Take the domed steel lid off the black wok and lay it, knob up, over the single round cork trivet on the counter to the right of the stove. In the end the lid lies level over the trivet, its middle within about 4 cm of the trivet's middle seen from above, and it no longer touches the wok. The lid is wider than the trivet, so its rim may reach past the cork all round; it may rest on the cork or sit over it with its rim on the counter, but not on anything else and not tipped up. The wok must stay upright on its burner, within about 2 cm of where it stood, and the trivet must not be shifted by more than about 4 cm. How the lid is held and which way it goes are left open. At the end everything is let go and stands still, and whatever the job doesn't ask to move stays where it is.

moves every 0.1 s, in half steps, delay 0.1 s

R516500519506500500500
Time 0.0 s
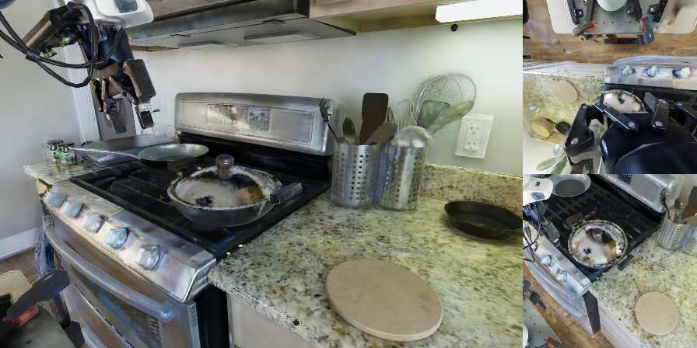C519 R446524377520598493421521558087e383431276

R533500538511502499500
R548502552515502500500
R551502555513502499500
R543500549513502499500
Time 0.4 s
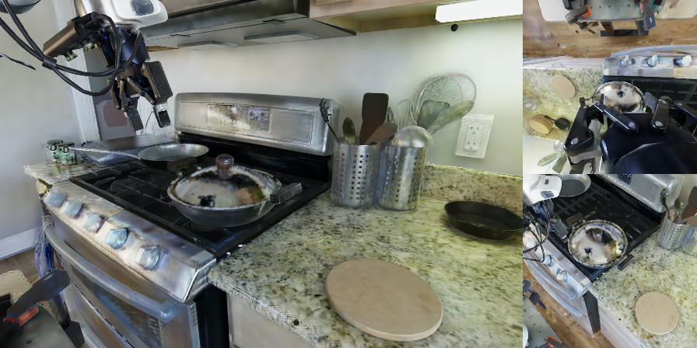C519 R453524385521598501422516561087e386428281

R541502548513502499500
R546504552515500500500
R545506549513500499500
R545510549513502499500
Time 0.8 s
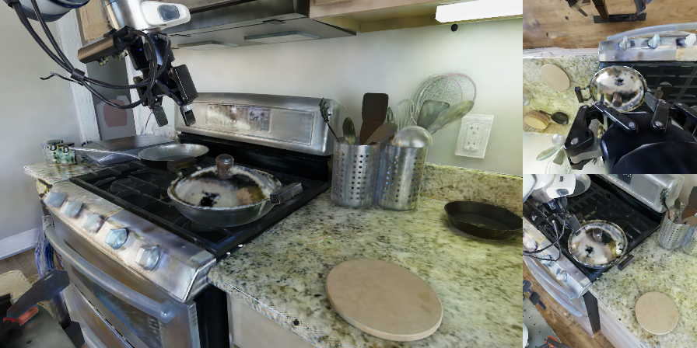C519 R462525395521597510423510563087e392424289

R541508548513502499500
R542510544513502499500
R526506528508500500500
R519506522506500500500
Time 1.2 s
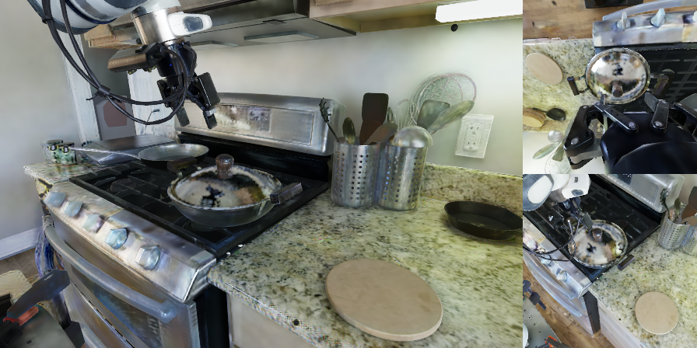C519 R470527404522596518424505564087e398422298

R515508521506502500500
R520514524506502500500
R518512519506500500500
R513504514
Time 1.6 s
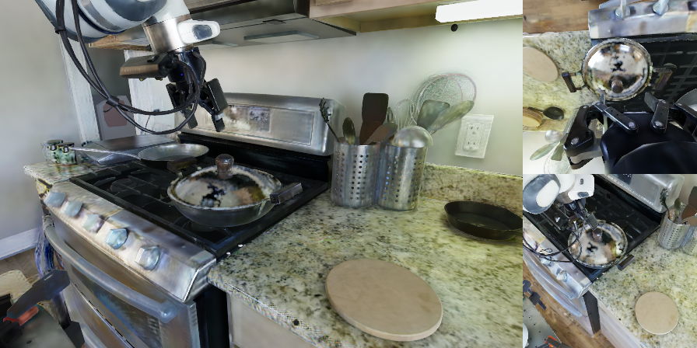C519 R473529408522595522424502565087e402421302

R509504511504500501500
R509506511
R511506511504500499500
R511504513
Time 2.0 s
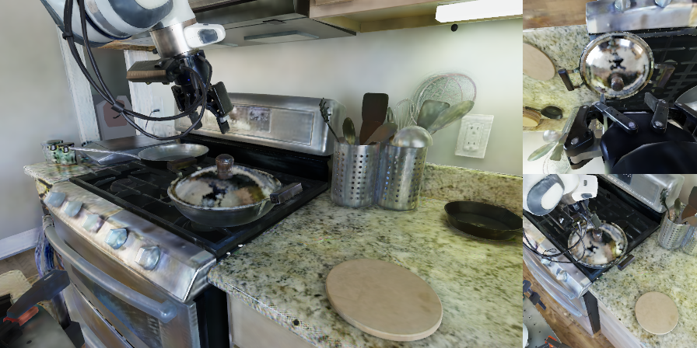C519 R475530410522594524424501565087e404421304

R508504508
R505502503
R503498503
hold
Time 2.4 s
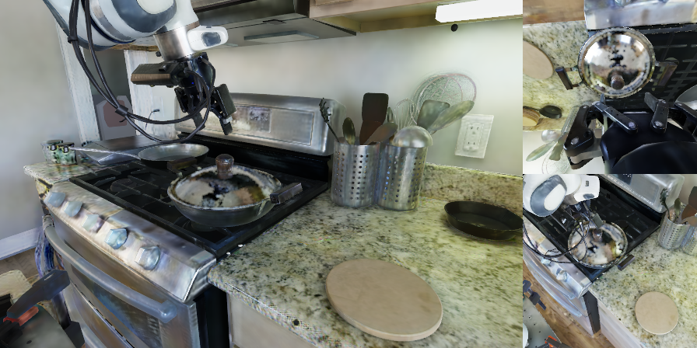C519 R476531412522594525424500565087e406421306

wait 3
R506522502502502501500
R510546501
R514560504
R511548505
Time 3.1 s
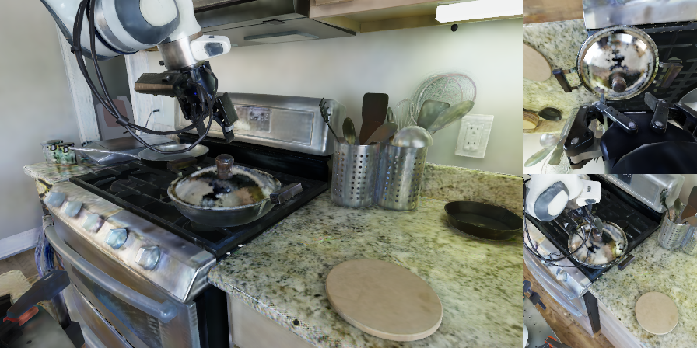C519 R478537412522594526425500566087e408421308

R507528506
R505522503
R505522503
R507522506
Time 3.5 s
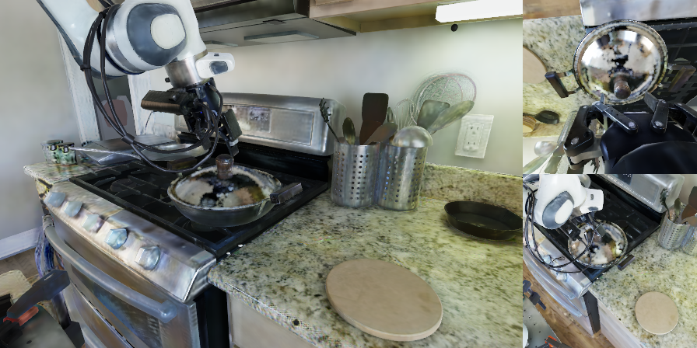C519 R479543413522594526425500566087e413421314

R505518505
R505514505
R503510503
R503512503
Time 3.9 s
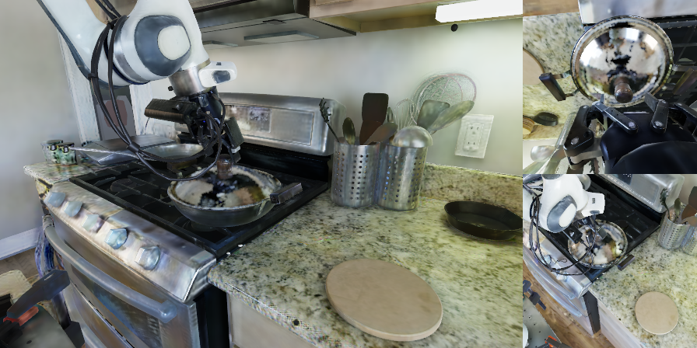C519 R480547413522594526425500566087e416422316

R503512503
R503512505
R503506503500502500460
R501502502500502500460
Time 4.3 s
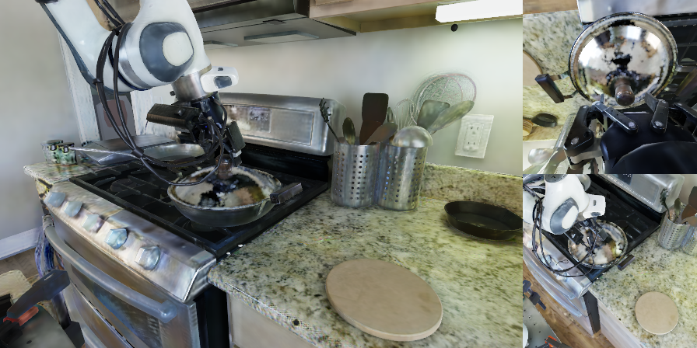C519 R480549414522594526425500566086e418422318

R500500500500500500460
R500500500500500500460
R500500500500500500460
R500500500500500500460
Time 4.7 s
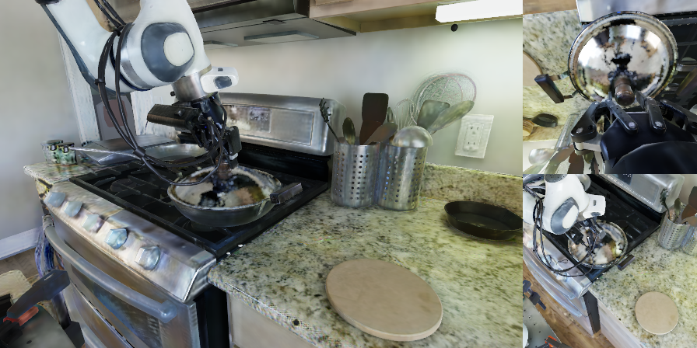C519 R480549414523594526425500566053e418422318

R500500500500500500460
R500500500500500500460
R500500500500500500460
R500486500500500500460
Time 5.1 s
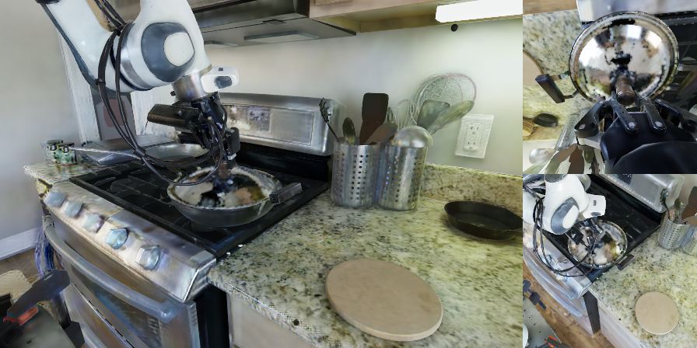C519 R481549414523594526425500566042e417422318

R500472500
R500444500
R502426499
R506422493
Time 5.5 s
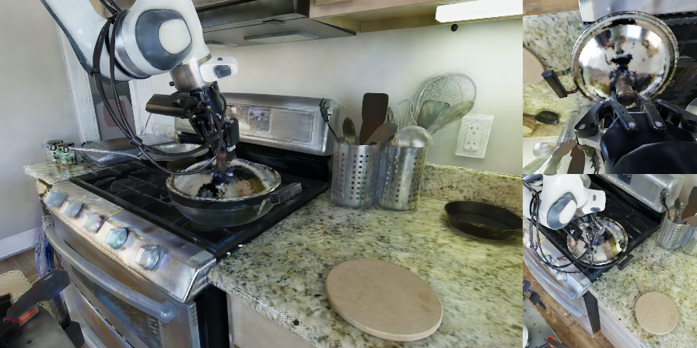C519 R481542414523594526425500566042e414421315

R508428492
R513442489
R513450489
R508472492
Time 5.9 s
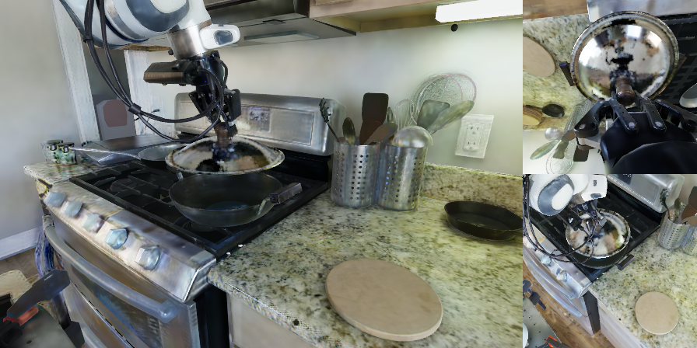C519 R483529412523594525425500566042e408421308

R502488499
hold
hold
R501496502
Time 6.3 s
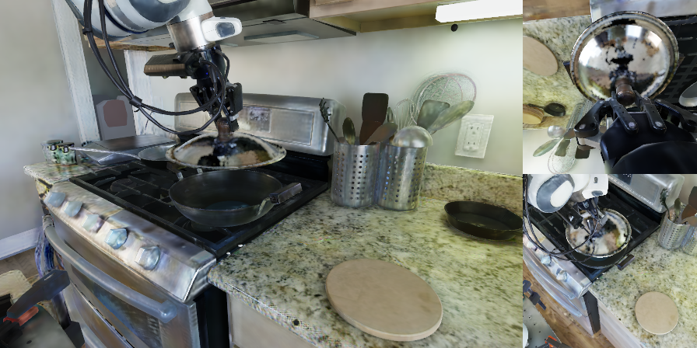C519 R483527411523594525425500566042e407421306

R501496502
hold
hold
hold
